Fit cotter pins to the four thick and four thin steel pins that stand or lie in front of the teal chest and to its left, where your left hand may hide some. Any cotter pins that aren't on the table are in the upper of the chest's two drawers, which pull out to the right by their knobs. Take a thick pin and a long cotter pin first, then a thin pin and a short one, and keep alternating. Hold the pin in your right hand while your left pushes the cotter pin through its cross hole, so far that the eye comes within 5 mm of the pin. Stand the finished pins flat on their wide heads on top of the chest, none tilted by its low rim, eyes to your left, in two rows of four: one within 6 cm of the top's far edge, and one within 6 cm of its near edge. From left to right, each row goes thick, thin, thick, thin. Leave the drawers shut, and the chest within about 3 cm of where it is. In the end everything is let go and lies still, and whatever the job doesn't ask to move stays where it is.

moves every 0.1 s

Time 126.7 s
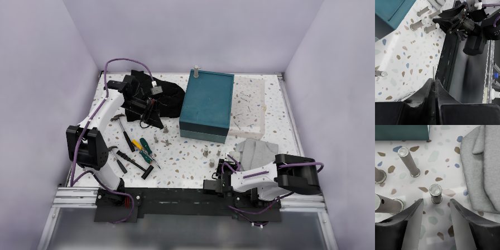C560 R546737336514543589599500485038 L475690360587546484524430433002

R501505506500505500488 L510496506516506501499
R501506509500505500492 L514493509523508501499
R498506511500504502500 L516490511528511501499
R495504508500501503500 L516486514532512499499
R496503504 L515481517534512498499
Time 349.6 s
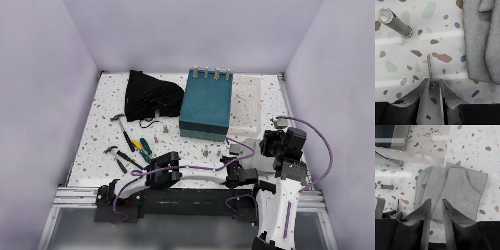C560 R579698345493561579600505505017 L546742332509573568599499488013

L497509497496502502500
L497509497497502502500
L497508498497501501500
L496507499
L496507499
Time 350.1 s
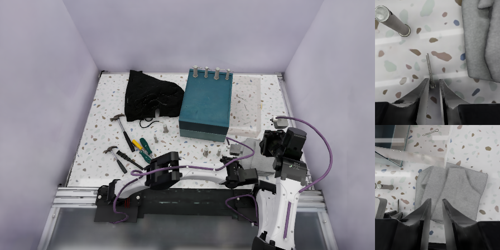C560 R579698345493561579600505505017 L546742331509573567599500486013

L496507499
L496507499
L496507499
L496507499498500501487
L496507499498500501487
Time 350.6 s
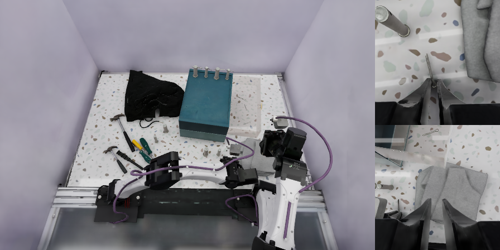C560 R579698345493561579600505505017 L546742331510573567599499486007

L496507499498500502493
L496507499498500502494
L495507499498500502494
L495507499
L496507499
L496502499
L496497499
L492490499499501504494
L491482499500503506494
L482471500502509509494
L472460501503514513494
L475459501503513510494
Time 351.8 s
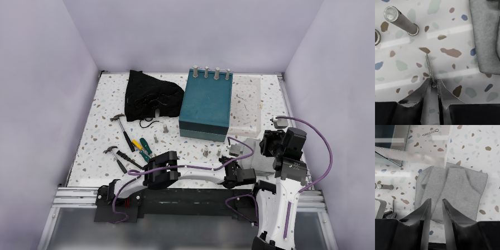C560 R579698345493561579600505505017 L540741331507574567597510479007

L475451504504514508494
L476448507505515507494
L478455507505513506494
L477453509506515505494
L476452509507516505494
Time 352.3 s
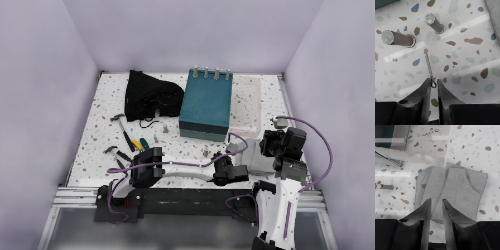C560 R579698345493561579600505505017 L529731331509574567590524462007

L478459508507514504494
L480454509507515503494
L480453509508516503494
L481458509507514503494
L478454509508514504494
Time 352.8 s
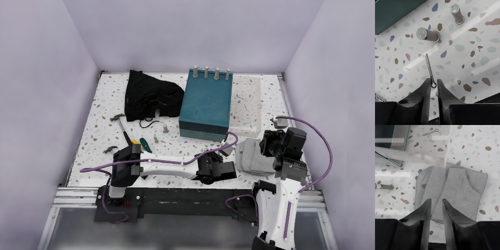C560 R579698345493561579600505505017 L519721332514572567578534447007

L478453509509515504494
L477458508508514505494
R492505499502500500517 L475455509509514505494
R484510498503501499517 L474453510509514505494
R482513497503502499512 L472458509509513506494
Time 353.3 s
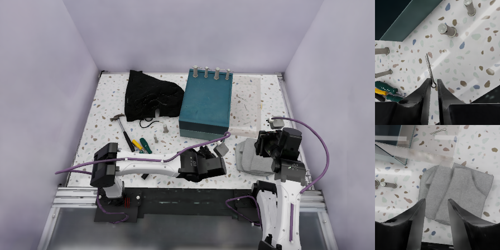C560 R574700345488561579599505511034 L510710334521570568563543436007

R480517496505507498500 L469456509509512507494
R481518497506512497500 L468455509510513508494
R481521498506515497500 L467457509510512509494
R483520499508518498500 L464456509511512509494
R490516503510524499500 L463456509511512509494
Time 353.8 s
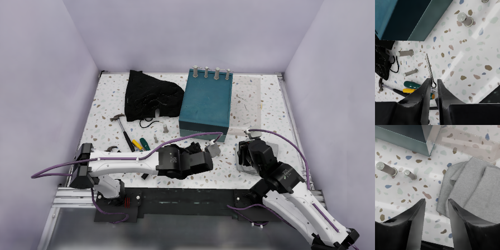C560 R557707340483558579598501521034 L499697335526568569547553430007

R490515504511524499500 L463457509511511510494
R486516504512522500500 L462458508511511510494
R484517504514521501500 L463459508511512511494
R484516505514518502500 L464461508511511510494
R480517507516515504500 L463462508511512510494
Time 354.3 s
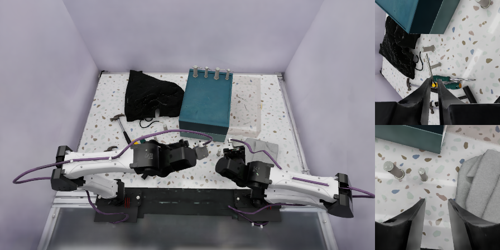C560 R545716337494554584599495511034 L487685336531565570528564428007

R477517508517511507500 L463463507511512511494
R476517508517508507500 L465466507510512511494
R474517510517505508500 L466468506509512511494
R472518512518503508500 L467469505509512511494
R474518512517502508500 L469471504508512509494
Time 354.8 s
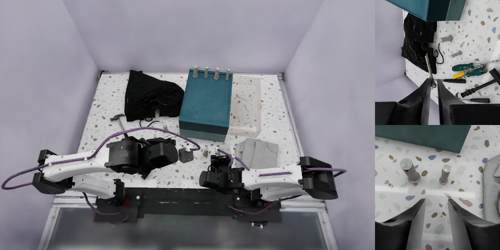C560 R534728338495544590600496507034 L476677338533563571507573432007

R476515514517501507500 L472471502508513508494
R479509515515501507500 L475473502507512506494
R484505515514501505500 L478475502506511505494
R488502513513501504500 L482478502505509504494
R493499511511502503500 L487480501504507502494
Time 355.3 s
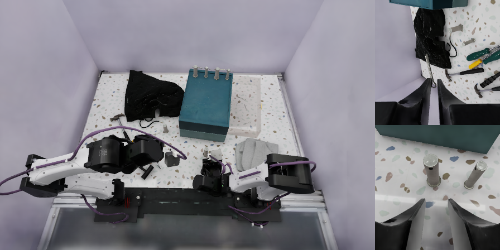C560 R524736341489534593599502511034 L467672338535562570489577437007

R499498511510502501500 L490481501504507501494
R502497512509503500500 L491480501504507499494
R505499512508503498500 L491479501504507498494
R508500513508504497500 L491478501504507497494
R509501513507504497500 L491479501504507497494
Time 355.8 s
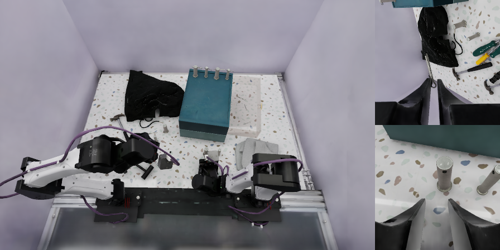C560 R521737343486529595599504514034 L464669338538562568480578441007

R510501512507504497500 L492480501504507497494
R510499510506504497500 L494482501504505496494
R511497508505505497500 L497484500503504496494
R513496507504505497500 L499486500502502495494
R515497507504505496500 L500487500501501495494
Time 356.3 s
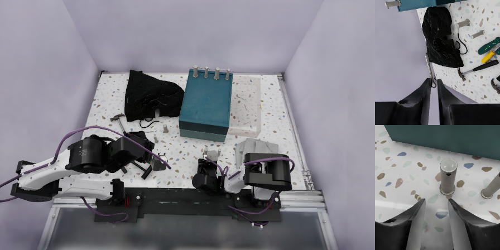C560 R519738344485526595599504515034 L462667338542561567476579444007

R515498507504505496500 L500488501501500495494
R515498506504505496500 L500488501501499495494
R514500505503505496500 L500488501501499495494
R510500503502503497500 L500489501501499495494
R506501501501502498500 L500493501501499496494
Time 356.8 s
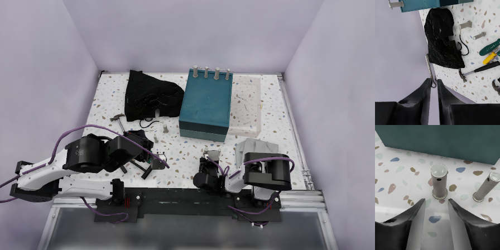C560 R522737346489524597599501511034 L462665338544559567478580444007

R504501500 L500497500
L500498500
L501498501
hold
hold
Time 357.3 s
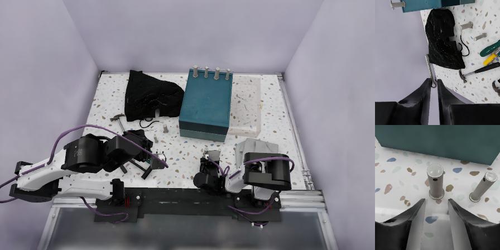C560 R523737346490523597600500510034 L462664338545558568479580444007

hold
hold
hold
hold
hold
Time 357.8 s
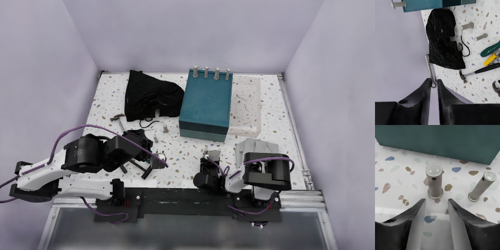C560 R524738346491523597600499510034 L462664339545558568480581445007

R497500505 L500499493503506496494
R496501511 L500497486507512492494
R495502515 L506500485507514491494
R493504517 L513503487507513493494
R491503515499496501500 L514504495505507498494
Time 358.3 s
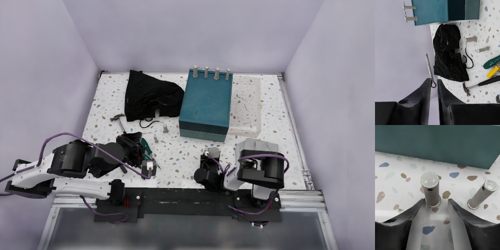C560 R524739350494523597600499507034 L461662334559547565485586451007

R490501514499496501500 L516508499504504502494
R490500509499496501500 L510507499503503504494
R491499504500496501500 L507507500502502504494
R491499501500496502500 L505508499502502504494
R492499501500496502500 L505508499501502505494
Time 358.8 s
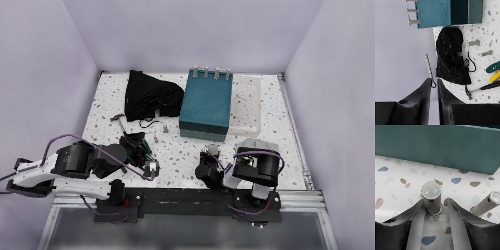C560 R523739353493524597600499508034 L464662334561545565486587453007

R493499500499497501500 L504508499501502505494
R494500500499497501500 L503505499501502503494
R496501500 L501504499
R497500501
R498500501500499500466
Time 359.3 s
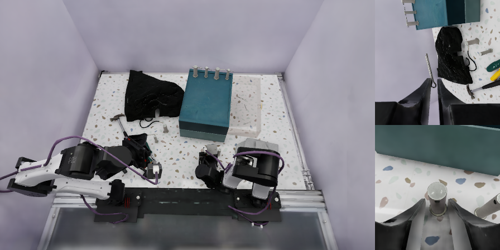C560 R522739353490524596599500510028 L465664334560547565481587454007

R499500501500500500466 L499498500
R500500500500500500479 L499498500
R500500500500500500481
R500500500500500500481
R500500500500500500481
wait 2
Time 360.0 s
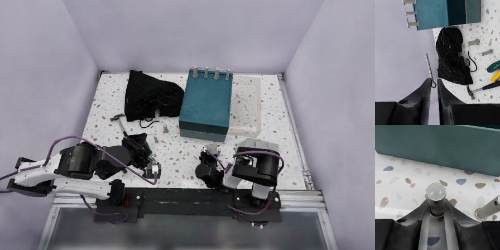C560 R522739353490524596599500511020 L465664334560547565482587455007

hold
hold
R498489498500498501490
R496479496500495501490
R490465493501489502490
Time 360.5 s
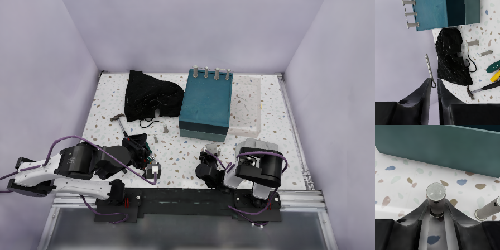C560 R521737353487525596599500513020 L465664334561547564481587454007

R485455491503483503490
R488465491503484501490
R485470490503481499490
R482473489503478498490
R478468487504474499490
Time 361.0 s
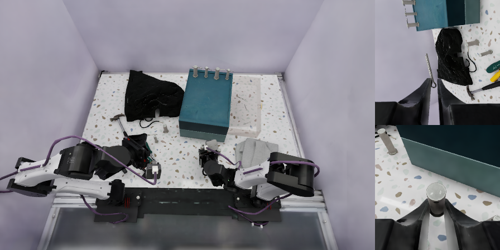C560 R516723350466521592594504534020 L465664334561547564481587454007

R474462487505472501490
R471461486505471502490
R469461484504470501490
R474469487503477501490
R470462487503477503490
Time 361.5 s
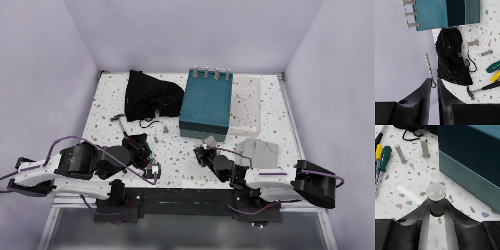C560 R509714347441520578580502560020 L465664334561547564481587454007

R466455487503477505490
R468454488503479506490
R466447487504478508490
R465445485504477508490
R469448486504479507490
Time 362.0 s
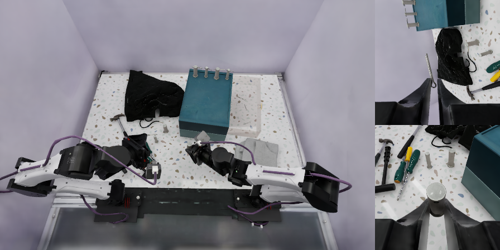C560 R499704344425520563564503577020 L465664334561547564481587454007

R468444486504477508490
R468444484505474508490
R468444484505471508490
R469447483505470508490
R476458484504475507490
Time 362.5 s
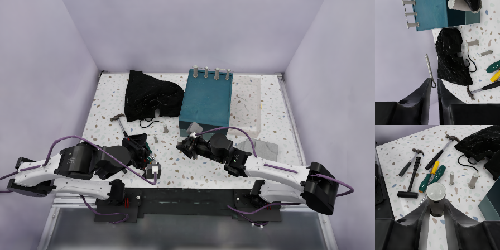C560 R490692342410516541542505591020 L465664334561547564481587454007

R480462483504476507490
R482464484505478507490
R483462487505479508490
R485461489505483508490
R487463489505484509490
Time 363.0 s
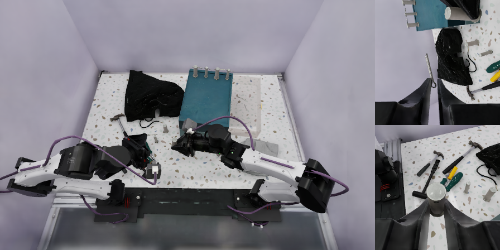C560 R485688339403515521522507597020 L465664334561547564481587454007

R489464490506485509490
R489466491506486509490
R489465492506486510490
R489463492507486510490
R491462493507488511490
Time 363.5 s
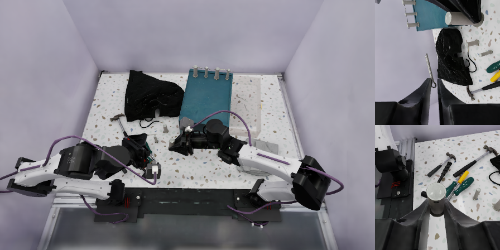C560 R482686337401514508509509599020 L465664334561547564481587454007

R493463495507491511490
R494465495507494510490
R495467497507496509490
R495468498507497509490
R495469499507497509490
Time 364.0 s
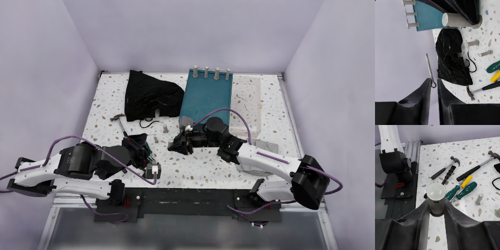C560 R481683336401511503504508600020 L465664334561547564481587454007

R496472499506498508490
R497480499504498506490
R499489499502499503490
R500496499
hold
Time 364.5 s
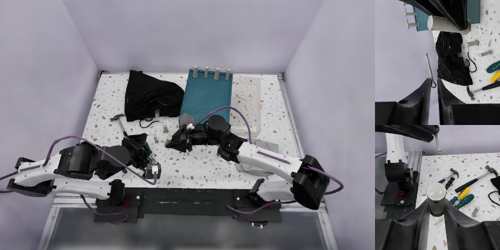C560 R480677336400505501501503600020 L465664334561547564481587454007

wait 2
L502501501499502504494
L505503502498505507494
L507504502498508510494
L510509500497510513494
L512512497498513515494
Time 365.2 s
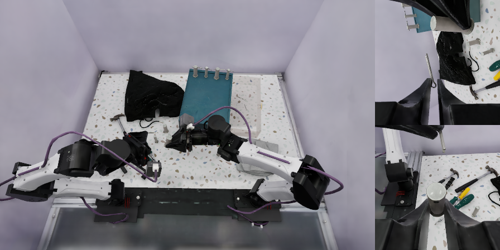C560 R480677336400505501501503600020 L466663335561550562475586455007

L512512497498514516494
L508511497498511513494
L505510497498508509494
L503509496499505506494
L501508497499503505494
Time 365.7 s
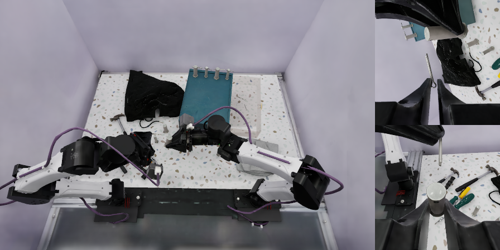C560 R480677336400505501501503600020 L469664335561556556464583458007

L500508498499502504494
L499508498498501504494
L500507498498501503494
L500506499499501503494
L501504499
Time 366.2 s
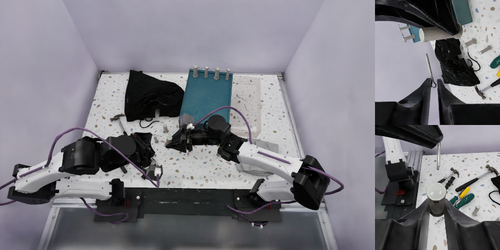C560 R480677336400505501501503600020 L469665335561558555461581457007

L500503500
L500502500
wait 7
L503502500
L506502499
L508502499
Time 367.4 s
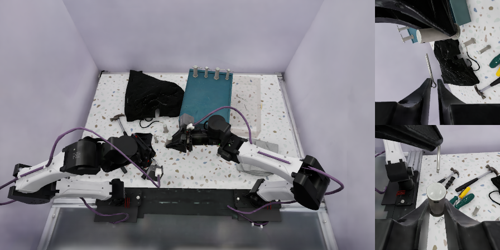C560 R480677336400505501501503600020 L469666335560559554459581457007

L510501499
L510501499500498498494
L507498501500497497494
L504497501500497496494
L502496502500497496494
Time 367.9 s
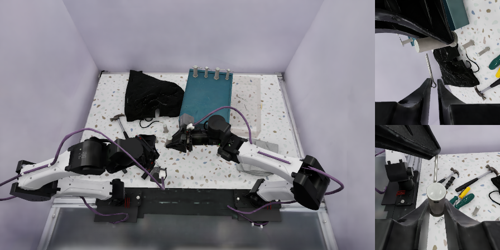C560 R480677336400505501501503600020 L471667334559560553457580458007

L502496502501497496494
L502496502501497496494
L501496502500497497494
L501496501500498497494
L501496501
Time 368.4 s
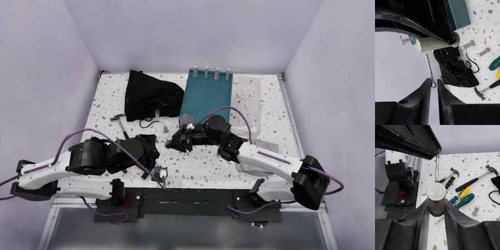C560 R480677336400505501501503600020 L472667334559559555459581457007

L501497501
L501498500
L500498500
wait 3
L500498499
L500497499
L500497499
L500497500
L499497500
L499498500
